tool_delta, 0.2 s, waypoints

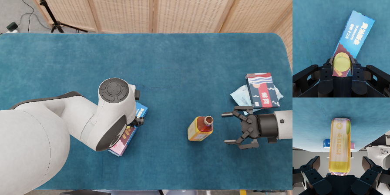R 274 727 171, -90 43 4, -4 0 -100, 85. L -76 771 197, 0 100 1, 99 0 -11, 29. Camera 855, 0 93 37, 100 0 0

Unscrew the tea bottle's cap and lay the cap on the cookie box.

R500500500500500500501 L500501508500500500471
